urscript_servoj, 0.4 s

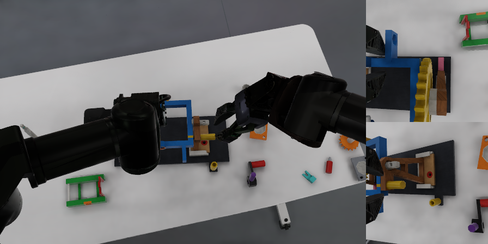R joints -112 -58 120 -107 123 -32 -42, 461 -172 201, 6 48 -87, -99 14 1, 29. L joints -97 12 -104 -89 -144 -65 54, 468 0 153, 0 -2 -100, 99 -13 0, 25. Camera 149 -28 1099, 36 -7 -93, -18 -98 0
servoj([-1.9536, -1.0205, 2.0857, -1.8645, 2.1484, -0.5560, -0.7375]) # right
rq_move(177) # right
servoj([-1.7005, 0.2020, -1.8169, -1.5589, -2.5113, -1.1320, 0.9389]) # left
rq_move(187) # left

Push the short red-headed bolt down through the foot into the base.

rq_move(176) # right
servoj([-1.7100, 0.2056, -1.8126, -1.5684, -2.5082, -1.1373, 0.9447]) # left
rq_move(181) # left
